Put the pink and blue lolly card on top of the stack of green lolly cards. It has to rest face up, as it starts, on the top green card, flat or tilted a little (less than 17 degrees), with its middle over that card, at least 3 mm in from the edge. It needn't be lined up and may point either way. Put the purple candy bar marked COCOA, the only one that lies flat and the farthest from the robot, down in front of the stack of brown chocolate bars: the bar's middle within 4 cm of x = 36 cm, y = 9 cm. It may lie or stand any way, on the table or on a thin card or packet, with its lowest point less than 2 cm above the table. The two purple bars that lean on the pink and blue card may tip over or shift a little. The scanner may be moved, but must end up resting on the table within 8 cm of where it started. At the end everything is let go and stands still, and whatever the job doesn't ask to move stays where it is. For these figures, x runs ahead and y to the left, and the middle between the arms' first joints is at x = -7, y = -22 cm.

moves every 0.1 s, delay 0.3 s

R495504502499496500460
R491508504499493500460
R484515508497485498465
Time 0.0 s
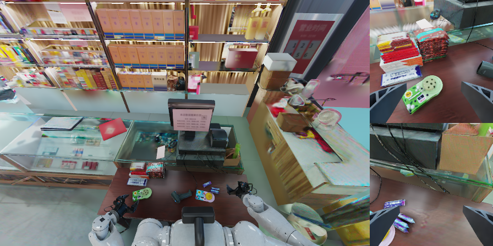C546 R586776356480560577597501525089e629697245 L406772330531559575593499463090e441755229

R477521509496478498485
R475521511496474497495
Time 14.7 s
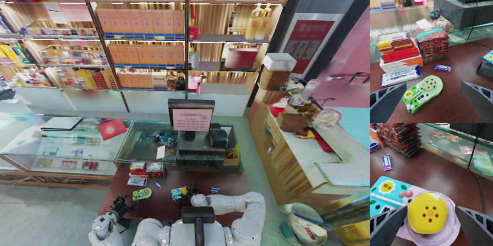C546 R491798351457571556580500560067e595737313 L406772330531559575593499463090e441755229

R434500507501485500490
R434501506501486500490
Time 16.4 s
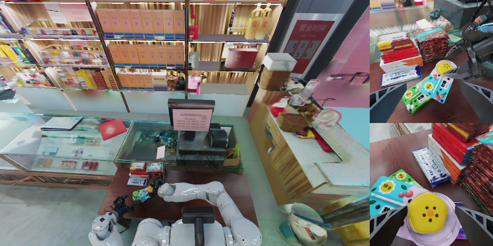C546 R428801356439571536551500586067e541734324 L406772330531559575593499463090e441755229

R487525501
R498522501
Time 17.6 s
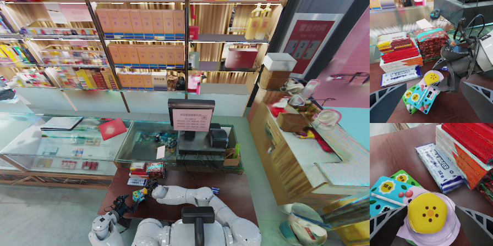C546 R418813356439571536551500586069e527736317 L406772330531559575593499463090e441755229

R510473499
R519463496
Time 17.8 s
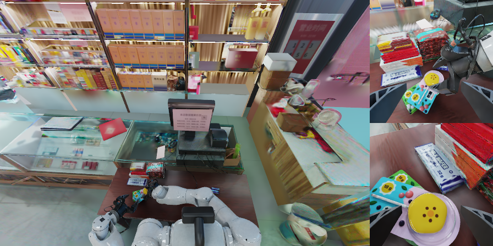C546 R417812356439571536551500586084e528736317 L406772330531559575593499463090e441755229

R526467494
R530475493
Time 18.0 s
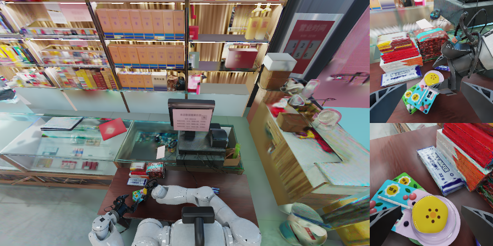C546 R419807355440571536551499586084e531735320 L406772330531559575593499463090e441755229

R525486495
R516490498e519504502
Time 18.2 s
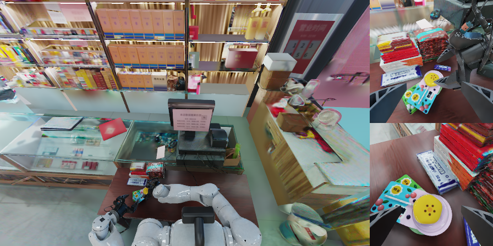C546 R423800354439571536551500586084e538734323 L406772330531559575593499463090e441755229

R507496499e509504499
R503499501
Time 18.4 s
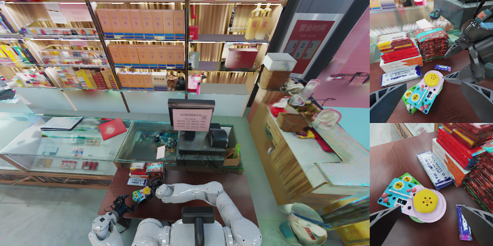C546 R429797353439571536551500586084e544734325 L406772330531559575593499463090e441755229

hold
hold
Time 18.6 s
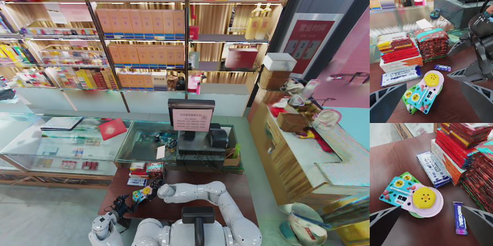C546 R430796352439571536551500586084e546735325 L406772330531559575593499463090e441755229

hold
hold
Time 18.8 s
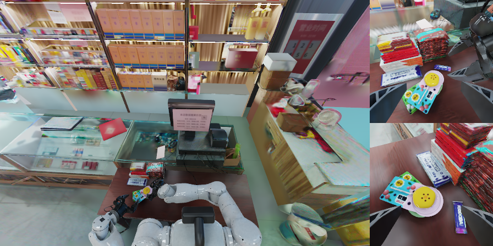C546 R430796352439571536551500586084e547735325 L406772330531559575593499463090e441755229

hold
hold
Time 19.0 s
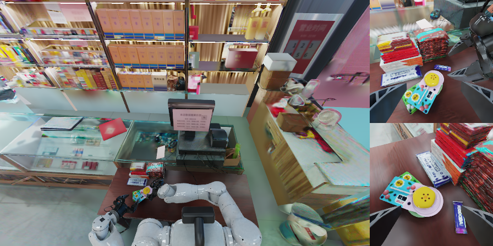C546 R430796352439571536551500586084e547735325 L406772330531559575593499463090e441755229

hold
hold
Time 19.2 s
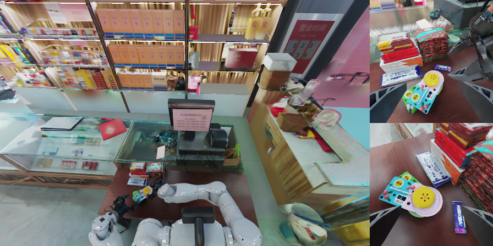C546 R431796352439571536551500586084e547735325 L406772330531559575593499463090e441755229

hold
hold
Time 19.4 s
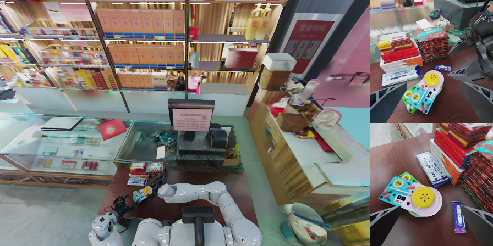C546 R431795352439571536551500586084e547735325 L406772330531559575593499463090e441755229

hold
hold
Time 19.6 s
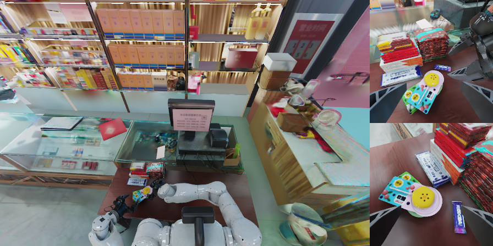C546 R431796353439571536551500586084e547735325 L406772330531559575593499463090e441755229

hold
hold
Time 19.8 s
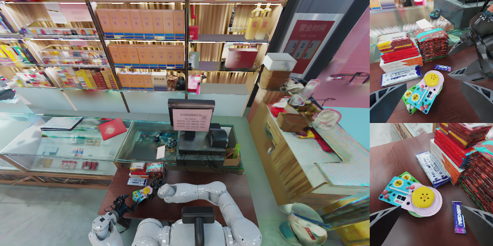C546 R431796352439571536551500586084e547735325 L406772330531559575593499463090e441755229

done
